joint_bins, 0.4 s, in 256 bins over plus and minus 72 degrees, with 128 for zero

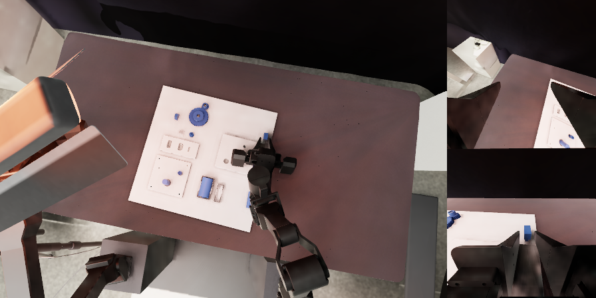R joints 25 113 34 55 24 11, 424 -130 34, 93 -2 -38, -2 -100 0, 25. L joints 18 74 80 -45 1 0, 351 363 302, 74 23 -63, 31 -95 2, 86. Camera 221 -38 965, 17 3 -98, 13 -99 -1

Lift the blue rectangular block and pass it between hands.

128 128 128 128 128 128 6 128 128 128 128 128 128 255
